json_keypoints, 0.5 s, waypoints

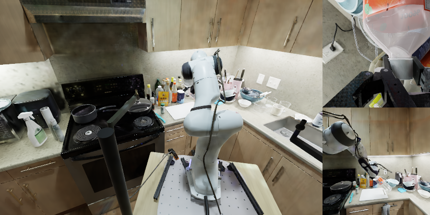R 833 68 240, 79 -6 -61, -50 53 -69, 32. Camera -523 156 811, 85 12 -52, 13 -99 0
{"arm": {"points": [738.7, 75.2, 314.1, 846.1, 54.1, 258.3, 820.2, 81.9, 222.4]}}

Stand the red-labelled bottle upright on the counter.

{"arm": {"points": [785.8, -52.1, 369.5, 888.5, -73.9, 310.4, 885.9, -55.4, 302.7]}}
